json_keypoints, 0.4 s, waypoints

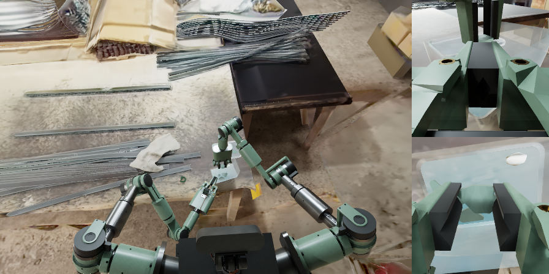R 498 -53 75, -1 -2 -100, 10 -99 2, 24. L 415 -3 79, 85 -51 -12, -52 -86 1, 0. Camera -117 48 1321, 55 -1 -84, -6 -100 -2
{"right": {"points": [499.5, -50.6, 194.6, 496.2, -30.7, 74.3, 500.6, -74.6, 74.9]}, "left": {"points": [312.6, 58.4, 93.7, 409.5, -11.6, 79.0, 419.8, 5.6, 78.9]}}

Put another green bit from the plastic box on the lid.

{"right": {"points": [499.5, -50.8, 218.1, 497.2, -33.1, 97.9, 500.8, -71.3, 98.4]}, "left": {"points": [312.7, 58.5, 93.2, 409.2, -11.6, 76.5, 419.5, 5.5, 76.4]}}
